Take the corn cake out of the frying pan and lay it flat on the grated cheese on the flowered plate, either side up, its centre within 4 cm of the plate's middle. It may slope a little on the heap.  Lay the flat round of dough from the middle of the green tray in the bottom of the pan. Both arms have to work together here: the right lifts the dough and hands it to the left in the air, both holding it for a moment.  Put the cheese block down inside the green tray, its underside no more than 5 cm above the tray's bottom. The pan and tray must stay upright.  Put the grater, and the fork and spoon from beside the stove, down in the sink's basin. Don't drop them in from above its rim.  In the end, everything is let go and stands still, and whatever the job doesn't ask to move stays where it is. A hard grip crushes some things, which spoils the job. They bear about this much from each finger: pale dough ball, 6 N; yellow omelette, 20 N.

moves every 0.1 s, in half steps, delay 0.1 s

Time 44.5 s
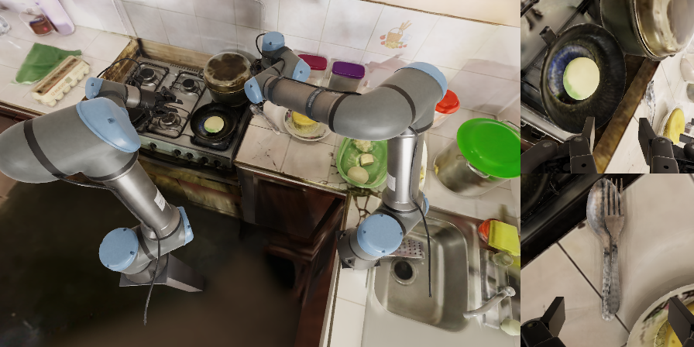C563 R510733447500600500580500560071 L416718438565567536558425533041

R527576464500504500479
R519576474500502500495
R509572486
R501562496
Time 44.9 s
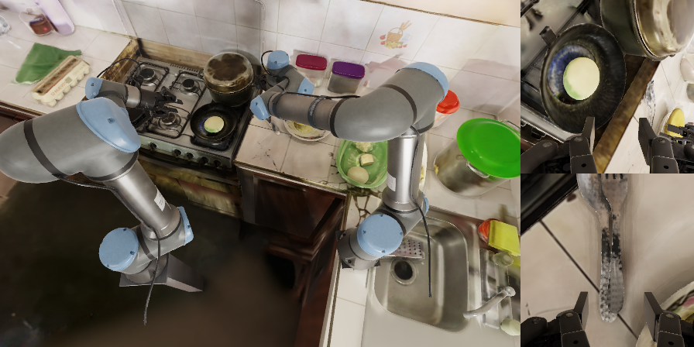C563 R513746443500600500581500559051 L416718438565567536558425533041

R502554498
R500538500
R500532500
R500518500
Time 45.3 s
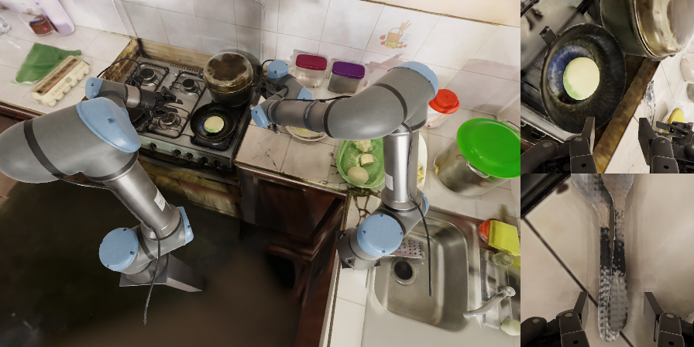C563 R514753442500600500581500559051 L416718438565567536558425533041

R500510500
hold
hold
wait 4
R500500500500500500460
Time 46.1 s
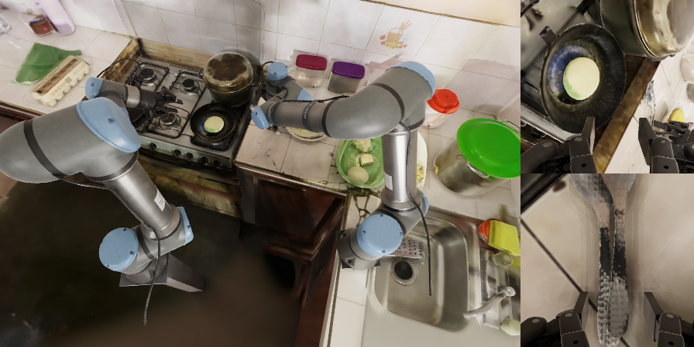C563 R514754442500600500581500559051 L416718438565567536558425533041

R500498500500500500460
R500498500500500500460
R500500500500500500466
R500500500500500500481
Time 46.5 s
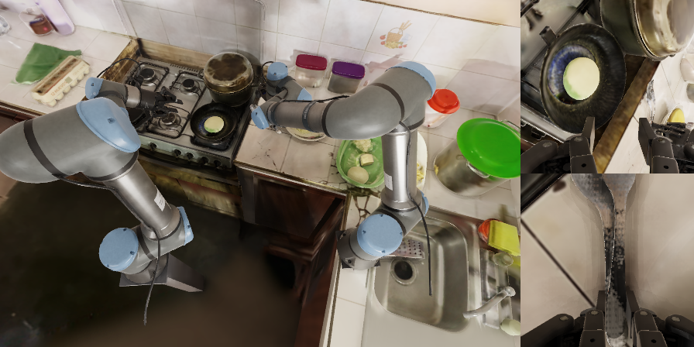C563 R514754442500600500581500559019 L416718438565567536558425533041

R500500500500500500482
R500476500500500500482
R500452500
R498420500
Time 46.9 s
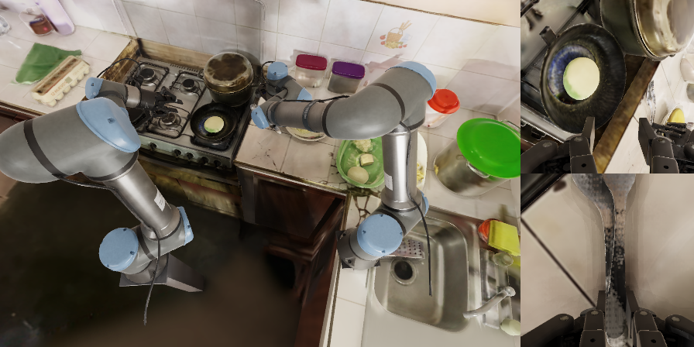C563 R514751442500600499581500559019 L416718438565567536558425533041

R498406500
R500382500
R504370497500502500490
R537382472500524500490
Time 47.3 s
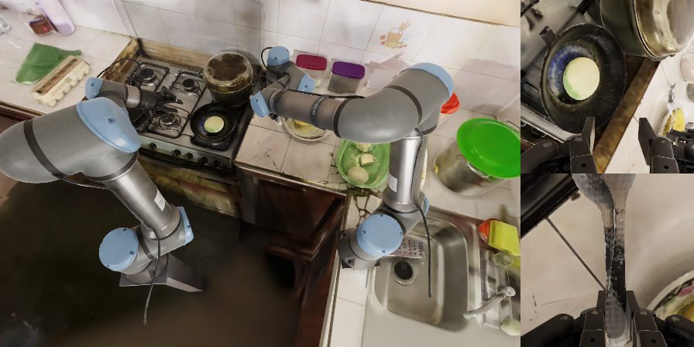C563 R514732442500600499581500559019 L416718438565567536558425533041

R568404445500546500490
R609446414502568500490
R621472404502576500490
R632494397500582500490
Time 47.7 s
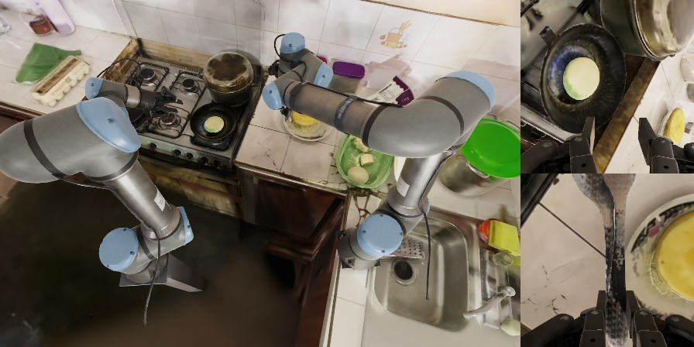C563 R529720429500600500596500527019 L416718438565567536558425533041

R629492400500584502490
R629494402500582502490
R627494404502582500490
R626496409500582500490
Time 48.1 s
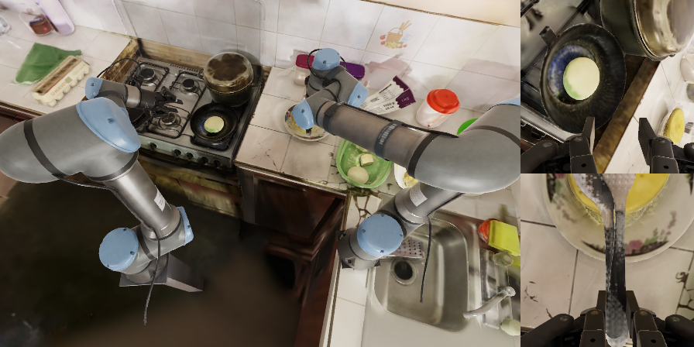C563 R552719411500600500597500476019 L416718438565567536558425533041

R625498411500584500490
R623500415500584500490
R624500417500582500490
R623502422500582500490
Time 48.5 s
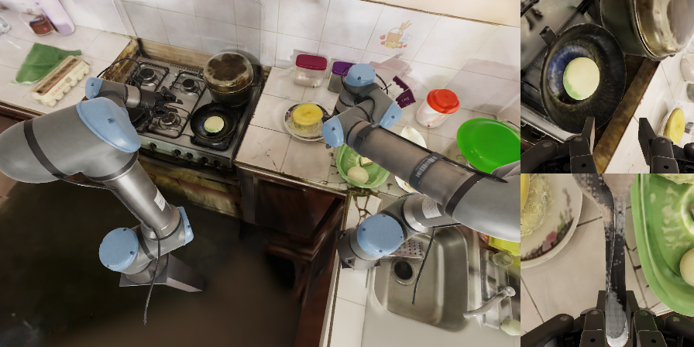C563 R574718396500600500572500431019 L416718438565567536558425533041

R621502424500582500490
R618504429500584500490
R620504430500584500490
R620506430500584500490
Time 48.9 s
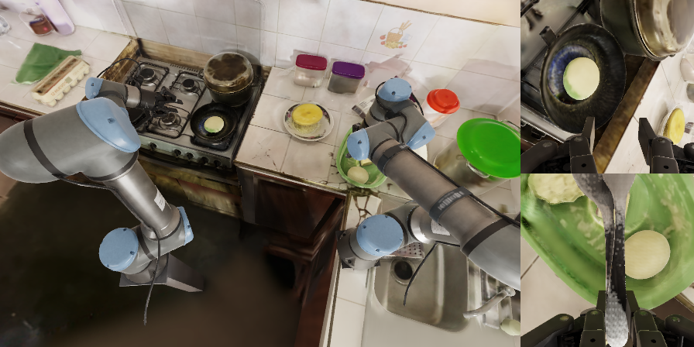C563 R596719383500600500528500404019 L416718438565567536558425533041

R618504431500582500490
R617504431500582500490
R617504431500582500490
R616506429500584500490
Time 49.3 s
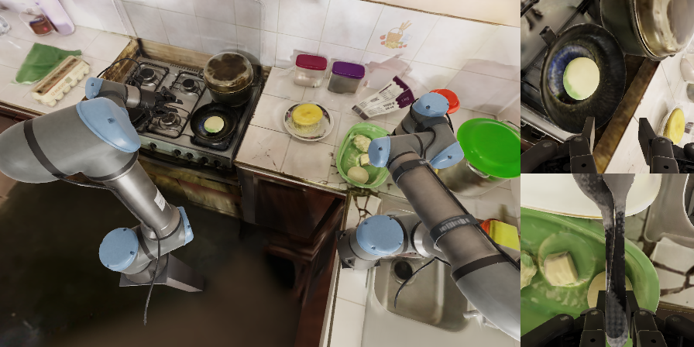C563 R617719371500600500477500403019 L416718438565567536558425533041

R614508428500584500490
R605510423500584500490
R598510419500582500490
R586512411500582500490
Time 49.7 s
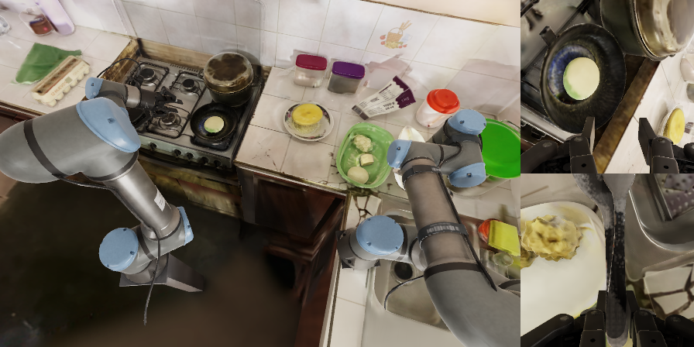C563 R636720358500600500431500427019 L416718438565567536558425533041

R580514404500582500490
R567520396500584500490
R561520391500584500490
R548524386500584500490
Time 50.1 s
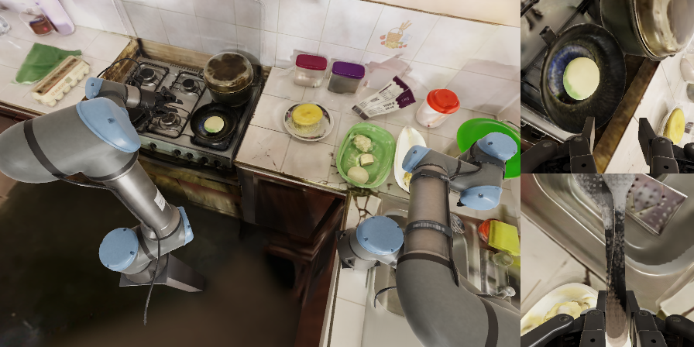C563 R649723340500600500404500471019 L416718438565567536558425533041

R542524379500582500490
R531528373500582500490
R526528370500582500490
R522530369500582500490
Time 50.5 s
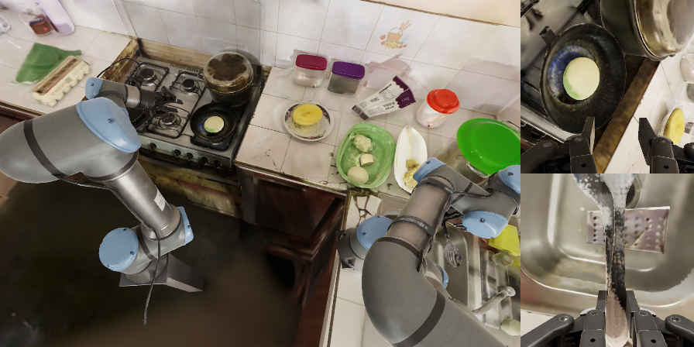C563 R656728318500600500403500522019 L416718438565567536558425533041

R524530368500584500490
R524538368500582500490
R522544371500582502490
R517576392500566502490
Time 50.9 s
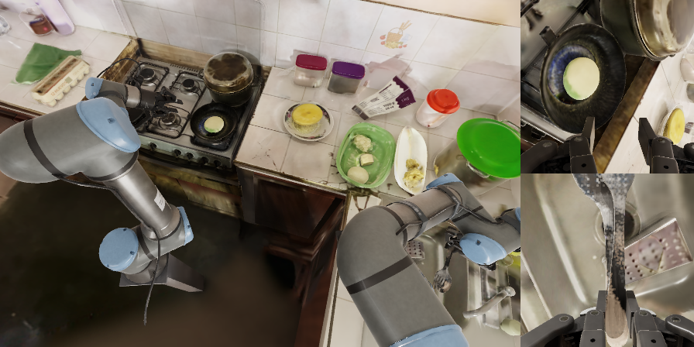C563 R660734294501600500426500567019 L416718438565567536558425533041

R513600416500554502490
R505626456500528500490
R501630477500514500490
R495634497
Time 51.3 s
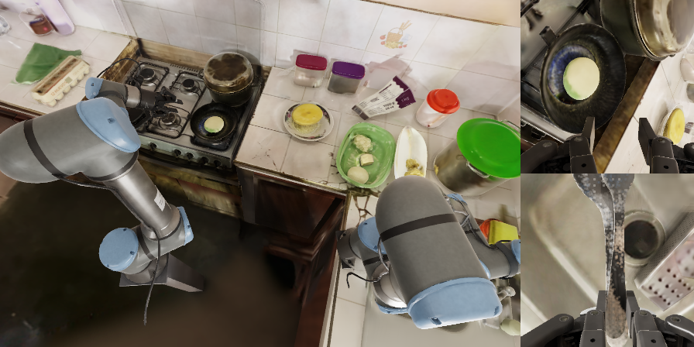C563 R662754284501600500444500583019 L416718438565567536558425533041

R495634497
R496632499
R498632498
R496608499
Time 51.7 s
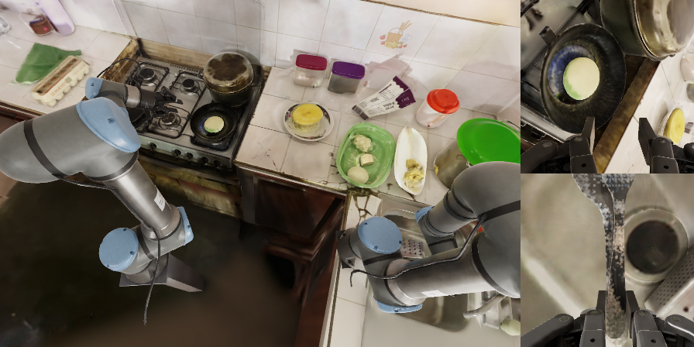C563 R662777284501600500444500583019 L416718438565567536558425533041

R496586499
R496556499
R498546498
R500524500
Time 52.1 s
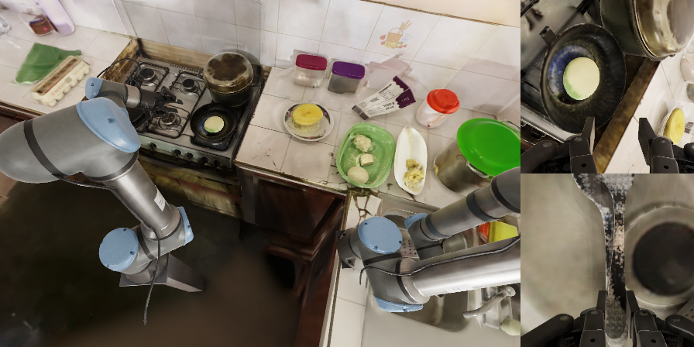C563 R662790284500600500444500583019 L416718438565567536558425533041

R500510500
hold
hold
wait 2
R498500500500500500521
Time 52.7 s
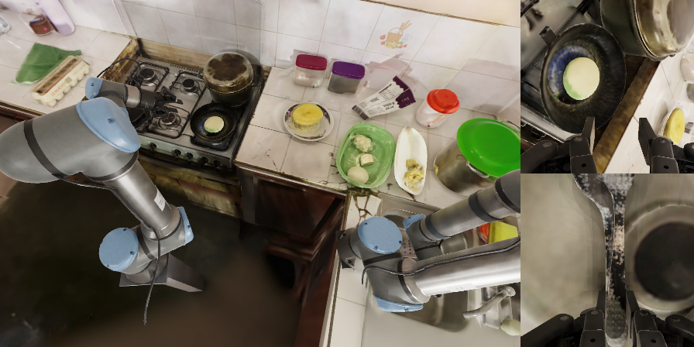C563 R662791284500600500444500583019 L416718438565567536558425533041

R498500500500500500521
R500500500500500500521
R500500500500500500513
R500480500
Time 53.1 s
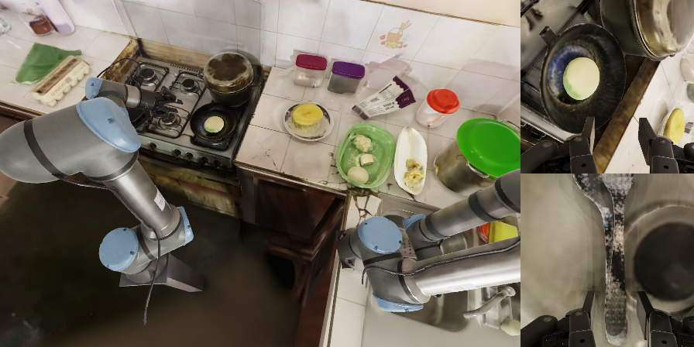C563 R662791284500600500444500583039 L416718438565567536558425533041

R502458500
R502422500
R500402500
R500378500
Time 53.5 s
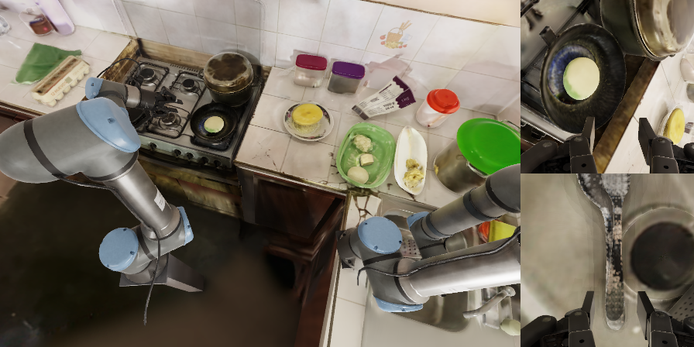C563 R662780284500600500444500583039 L416718438565567536558425533041

R500370500
R504362501
R502364500
R502364500
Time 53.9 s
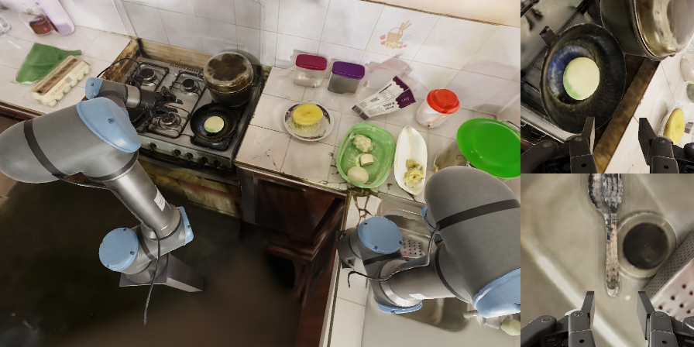C563 R662756284500600500444500583039 L416718438565567536558425533041

R502366500
R502386502
R502408502
R500452500
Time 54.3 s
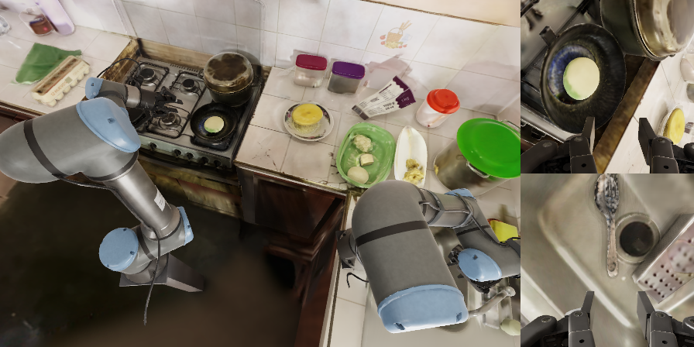C563 R662736284500600500444500583039 L416718438565567536558425533041

R502478500
hold
hold
hold
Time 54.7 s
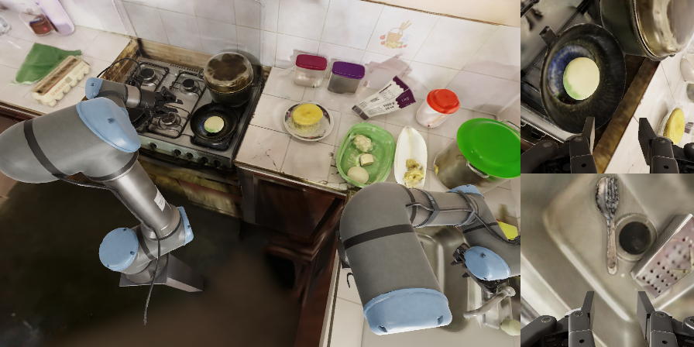C563 R662733284500600500444500583039 L416718438565567536558425533041

hold
hold
hold
hold
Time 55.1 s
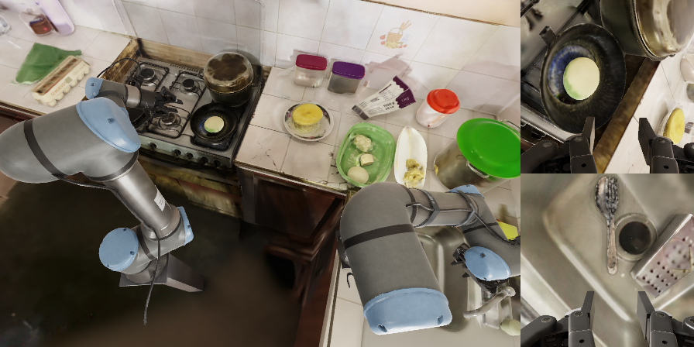C563 R662733283500600500444500583039 L416718438565567536558425533041

hold
hold
hold
hold
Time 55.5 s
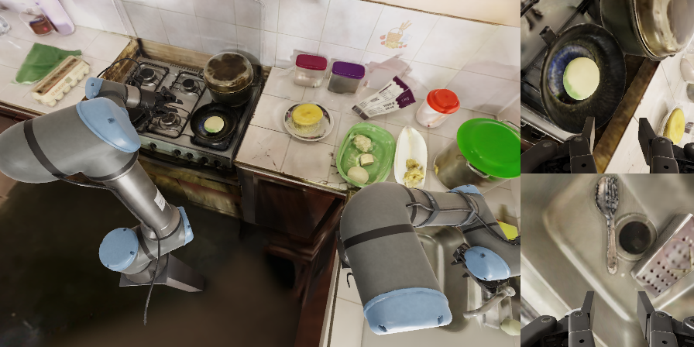C563 R662733284500600500444500583039 L416718438565567536558425533041

hold
hold
hold
hold
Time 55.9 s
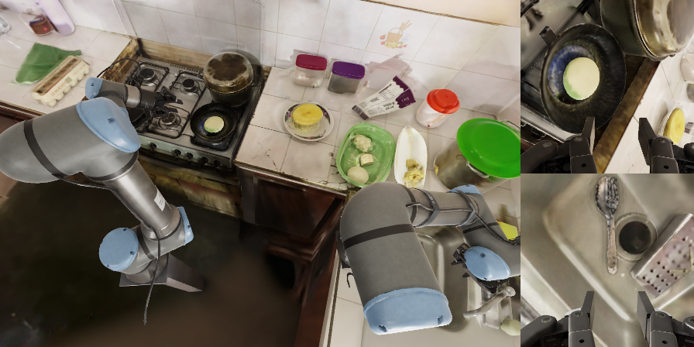C563 R662733284500600500444500583039 L416718438565567536558425533041

done
